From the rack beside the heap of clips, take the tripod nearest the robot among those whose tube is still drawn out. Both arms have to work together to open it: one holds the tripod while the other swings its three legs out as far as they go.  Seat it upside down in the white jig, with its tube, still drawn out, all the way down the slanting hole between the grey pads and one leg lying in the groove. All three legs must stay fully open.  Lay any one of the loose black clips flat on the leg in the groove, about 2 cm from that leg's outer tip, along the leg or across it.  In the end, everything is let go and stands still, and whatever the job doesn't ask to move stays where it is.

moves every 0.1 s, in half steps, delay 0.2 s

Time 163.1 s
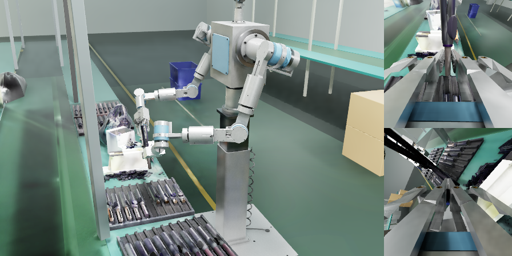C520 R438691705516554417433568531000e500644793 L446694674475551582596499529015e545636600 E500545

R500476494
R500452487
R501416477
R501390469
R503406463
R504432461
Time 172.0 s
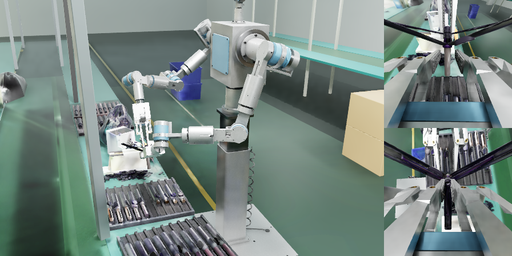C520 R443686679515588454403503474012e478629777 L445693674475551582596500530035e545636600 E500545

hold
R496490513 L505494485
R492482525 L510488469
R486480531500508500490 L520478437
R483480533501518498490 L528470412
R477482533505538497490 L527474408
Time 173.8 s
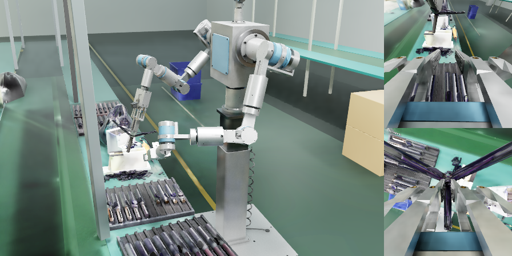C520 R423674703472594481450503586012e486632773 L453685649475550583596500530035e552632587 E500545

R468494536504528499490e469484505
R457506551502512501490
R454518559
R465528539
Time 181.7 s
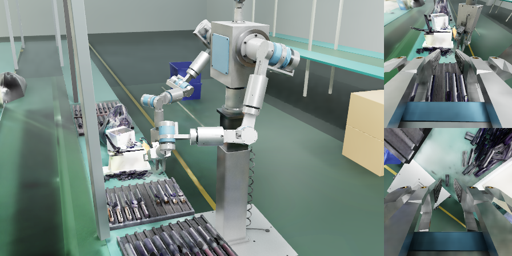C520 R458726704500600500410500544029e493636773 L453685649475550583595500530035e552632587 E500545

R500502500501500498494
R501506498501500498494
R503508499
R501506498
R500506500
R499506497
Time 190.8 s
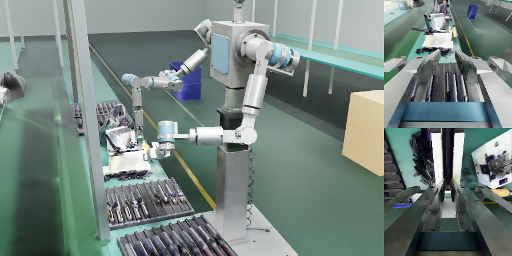C520 R430704722501600500472501596011e477629780 L453685650475550583596500529035e551632587 E500545

R500434500
R513416504493500521540
R527406508489500541540
R530434512491500535531
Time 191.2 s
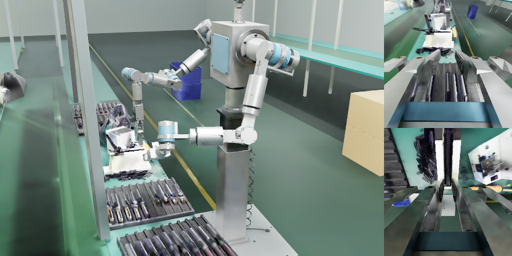C520 R430690721494600497472501596028e478630781 L453685649475550583596500530035e551632587 E500545

R520460509493500523512
R509484505497500510500
R501498503
hold
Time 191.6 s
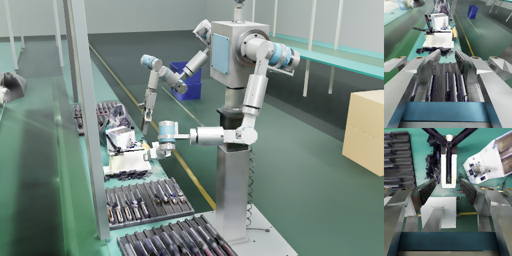C520 R435681723477597492471501596059e483636787 L453685649475550583595500530035e552632587 E500545

hold
hold
hold
hold
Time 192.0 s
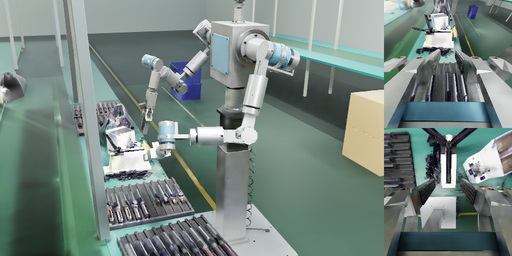C520 R435681723477597492471501596059e484636787 L453685649475550583595500530035e552632587 E500545

hold
hold
hold
hold
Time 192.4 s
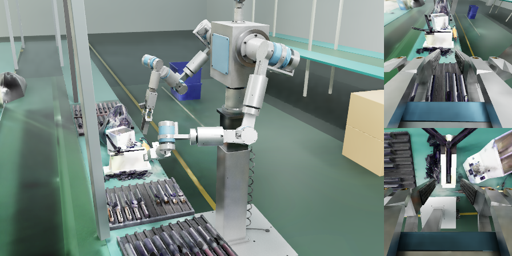C520 R435681723477597492471501596059e484636787 L453685649475550583595500530035e552632587 E500545

hold
hold
hold
hold
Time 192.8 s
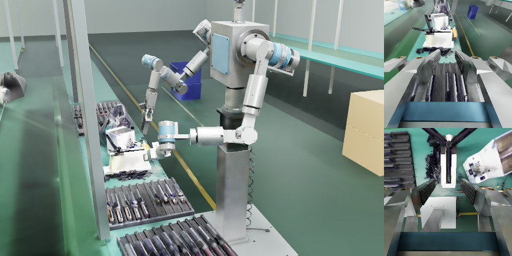C520 R435681723477597492471501596059e484636787 L453685649475550583595500530035e552632587 E500545

done
